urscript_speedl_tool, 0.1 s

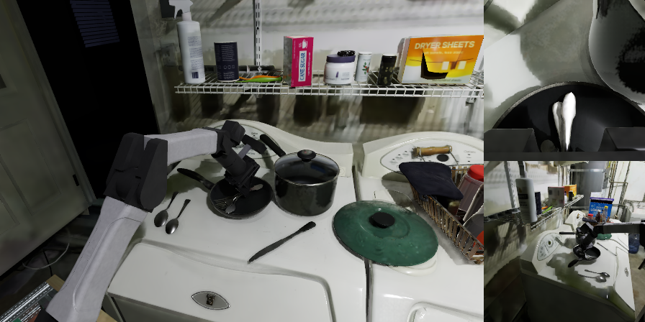R -18 517 683, 47 83 32, 57 -1 -82, 20. Camera 542, -2 50 86, 100 5 0

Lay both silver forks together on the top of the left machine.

speedl(in_tool([0.000, 0.000, 0.000, 0.00, 0.00, 0.00]), a=5)
rq_move(189)
